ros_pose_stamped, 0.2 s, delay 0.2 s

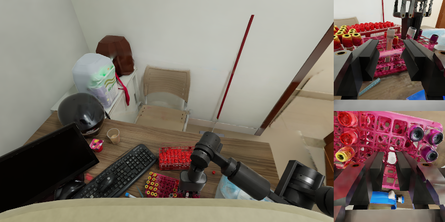R 339 -97 86, 0 1 -100, -8 -100 -1, 16. L 259 21 103, 82 -55 -13, -56 -83 0, 31. Base. Camera 120 -2 865, 68 0 -73, 0 -100 1
right_pose: {position: {x: 0.3386, y: -0.0973, z: 0.0857}, orientation: {x: -0.999, y: 0.040, z: -0.001, w: 0.006}}
right_gripper: {position: 0.0157}
left_pose: {position: {x: 0.2591, y: 0.0215, z: 0.1029}, orientation: {x: 0.719, y: -0.221, z: 0.630, w: 0.193}}
left_gripper: {position: 0.0311}
base: {forward: 0.0000, left: 0.0000, turn_left: 0.000}

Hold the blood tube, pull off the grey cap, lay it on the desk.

right_pose: {position: {x: 0.3363, y: -0.1033, z: 0.1097}, orientation: {x: -0.999, y: 0.037, z: 0.000, w: -0.002}}
right_gripper: {position: 0.0178}
left_pose: {position: {x: 0.2591, y: 0.0214, z: 0.1030}, orientation: {x: 0.719, y: -0.221, z: 0.630, w: 0.193}}
left_gripper: {position: 0.0321}
